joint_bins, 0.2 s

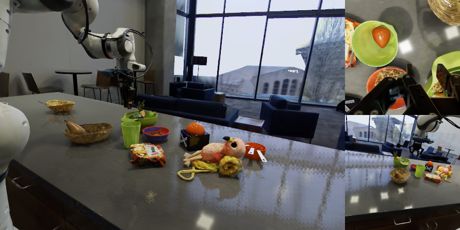R joints 14 19 -3 -97 -2 116 42, 635 125 173, -1 -4 -100, 49 87 -4, 40. Camera -123 -466 387, 88 41 -26, 43 -90 4

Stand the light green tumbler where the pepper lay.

128 124 128 120 127 129 125 115
